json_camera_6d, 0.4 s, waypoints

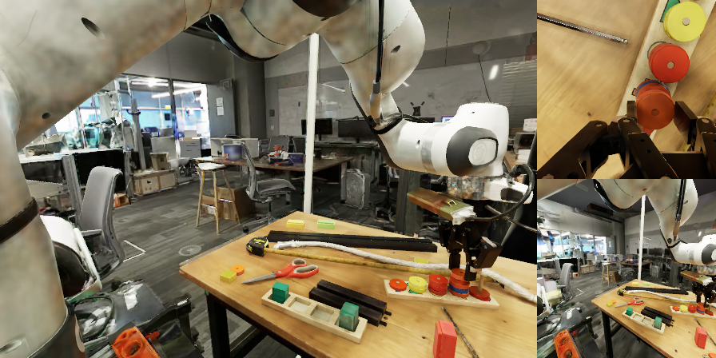R 416 197 572, 3 98 20, -8 -20 98, 35. Camera 395, -3 -98 -21
{"arm": {"position": [0.416, 0.197, 0.572], "rotation": [-0.996, 0.045, -0.076, -0.084, -0.200, 0.976], "gripper": 0.035}}

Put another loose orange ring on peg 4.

{"arm": {"position": [0.415, 0.194, 0.573], "rotation": [-0.996, 0.042, -0.076, -0.083, -0.203, 0.976], "gripper": 0.000}}
